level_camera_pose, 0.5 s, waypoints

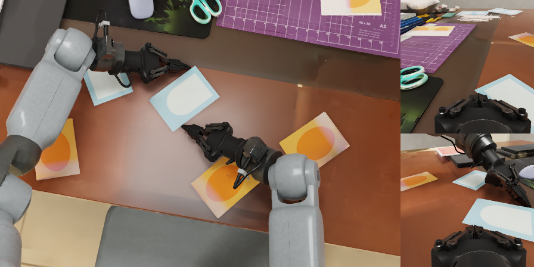R -37 1294 318, -76 48 44, 51 0 86, 4. L -31 1294 463, 87 48 7, 7 1 -100, 4. Camera 1301, 0 97 23, 100 0 0
R491824329424548544551500586004 L492824366587548507507501400004

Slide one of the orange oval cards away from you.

R495819326425549545552500586044 L486819360584555507508500400021
